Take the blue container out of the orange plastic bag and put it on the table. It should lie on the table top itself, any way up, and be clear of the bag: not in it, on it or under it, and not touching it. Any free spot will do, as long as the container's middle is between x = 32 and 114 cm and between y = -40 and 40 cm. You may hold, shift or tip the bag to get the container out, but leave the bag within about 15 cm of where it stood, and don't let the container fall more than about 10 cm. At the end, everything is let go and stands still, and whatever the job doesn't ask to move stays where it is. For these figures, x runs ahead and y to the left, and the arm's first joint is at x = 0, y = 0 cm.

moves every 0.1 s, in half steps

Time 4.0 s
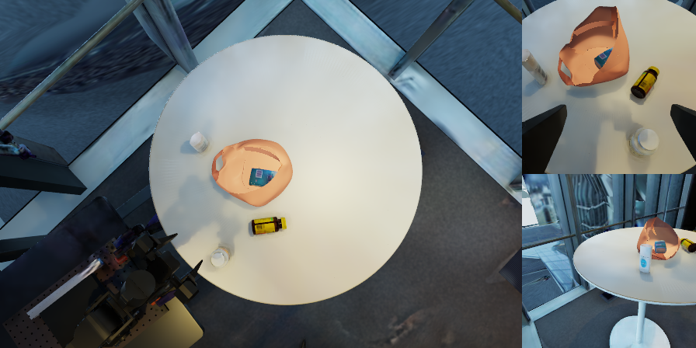C583 R454731228555564554570500429087

R505500507502502501500
R520504529506506501500
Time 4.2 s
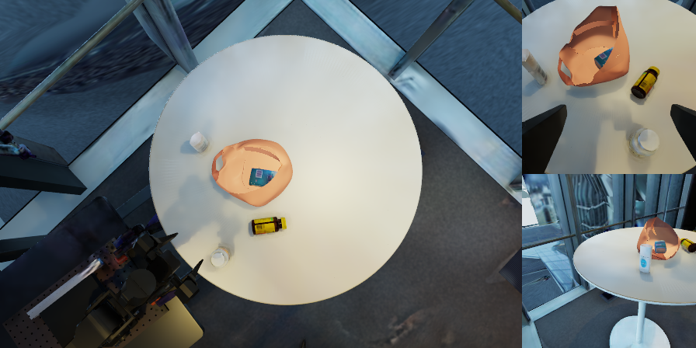C583 R455732229555563554570500429087

R541508559512510502500
R556516588519516503500
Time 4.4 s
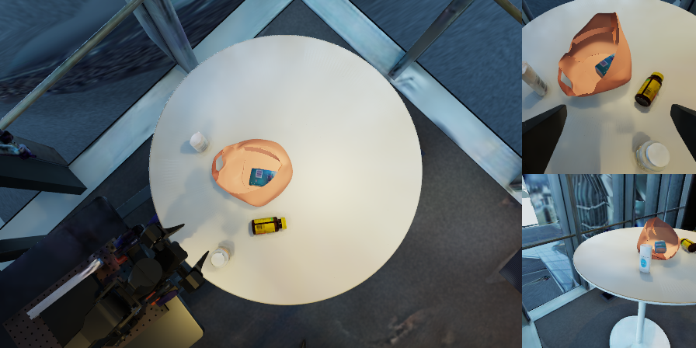C583 R460733236557561555567504426087

R564524611523518504500
R562536628529520505500
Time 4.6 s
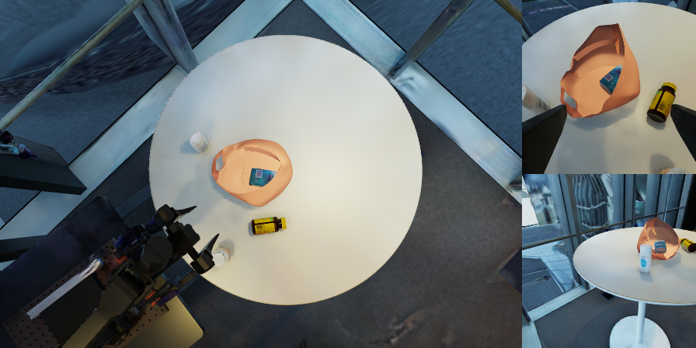C583 R466737248560558555562511422087

R555546636533522507500
R545556639535522508500
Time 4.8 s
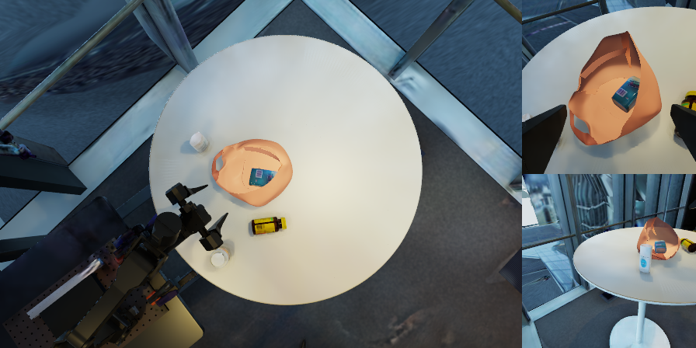C583 R471743262563553557555521419087

R531562631535520508500
R519564615532518508500
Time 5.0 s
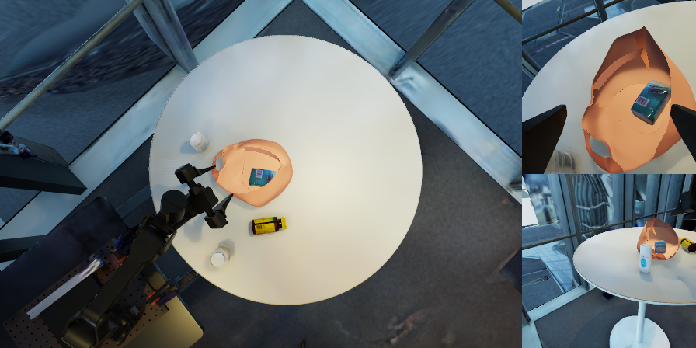C583 R474750275566548558548531418087

R511558595528514507500
R504546571522510505500
